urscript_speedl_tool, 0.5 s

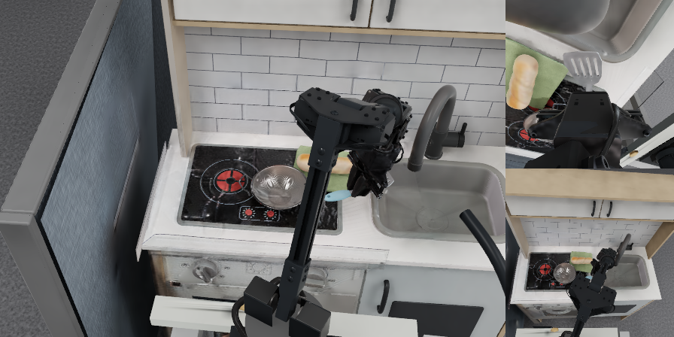R 168 771 674, -26 96 -10, 35 0 -94, 11. Camera 900, 0 73 68, 100 1 0

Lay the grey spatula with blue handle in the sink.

speedl(in_tool([0.090, 0.100, -0.011, 0.03, 0.01, 0.09]), a=5)
rq_move(255)
